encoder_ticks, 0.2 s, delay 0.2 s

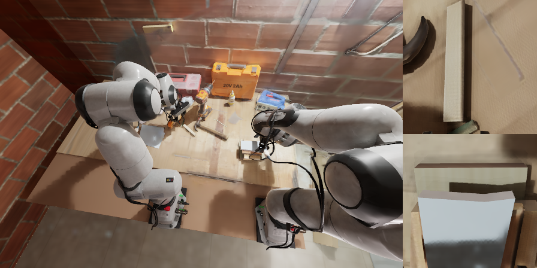R joints 6 -13 6 -164 36 150 66, 344 -183 94, 0 27 -96, -100 -5 -2, 87. L joints 10 14 -4 -132 -9 140 141, 492 309 67, -11 -14 -98, -79 61 0, 41. Camera -99 20 929, 49 13 -86, 14 -99 -7
2111,1896,2115,178,2460,3751,2803,87,2157,2205,2006,541,1944,3636,3648,41

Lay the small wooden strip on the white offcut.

2093,1867,2116,172,2426,3723,2836,87,2157,2205,2006,541,1944,3636,3648,40
